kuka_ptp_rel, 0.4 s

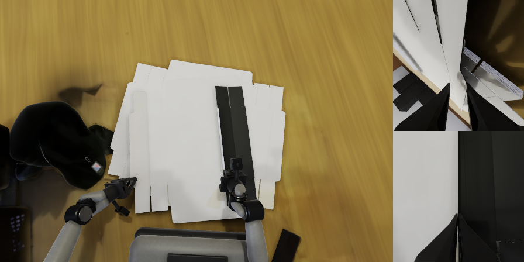R joints 19 10 -8 -111 16 57 1, 431 -109 53, 50 26 -82, 11 -96 -24, 2. L joints 8 58 -14 -93 -101 -33 13, 384 280 64, 47 -49 -73, -8 80 -59, 27. Camera 417 14 970, 20 1 -98, 4 -100 0

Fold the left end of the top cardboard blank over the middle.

R: GRIP(0.0)
L: PTP_REL {A1 0.45, A2 0.37, A3 0.06, A4 -0.54, A5 0.19, A6 0.31, A7 -0.17}
L: GRIP(26.9)
